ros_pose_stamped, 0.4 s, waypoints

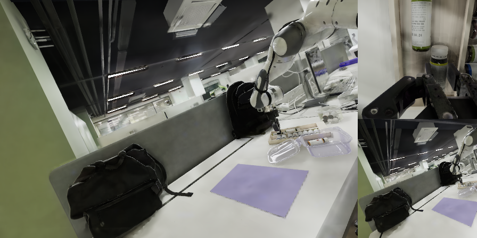R 621 -378 24, 0 0 -100, -37 93 0, 22. Camera 53 587 430, 88 -47 -6, -45 -80 -39
pose: {position: {x: 0.6211, y: -0.3777, z: 0.0239}, orientation: {x: 0.189, y: -0.982, z: -0.002, w: 0.002}}
gripper: {position: 0.0221}

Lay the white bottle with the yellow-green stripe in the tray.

pose: {position: {x: 0.6230, y: -0.3788, z: 0.0259}, orientation: {x: 0.187, y: -0.982, z: -0.002, w: 0.002}}
gripper: {position: 0.0000}
